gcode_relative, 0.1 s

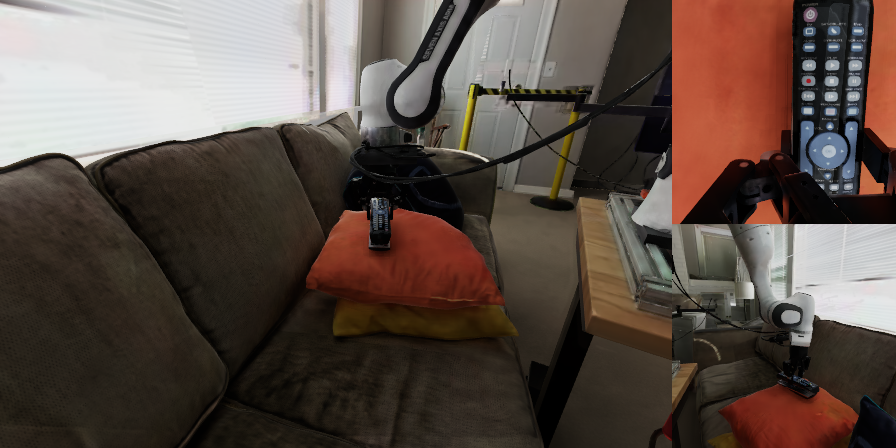R 546 94 239, -8 -1 -100, 88 46 -8, 49. Camera 215 787 537, 51 -77 -39, -83 -56 1

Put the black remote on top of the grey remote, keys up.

G91 G1 X1.4 Y-1.0 Z-2.5 A0.0 B0.5 C-0.4 S8.6
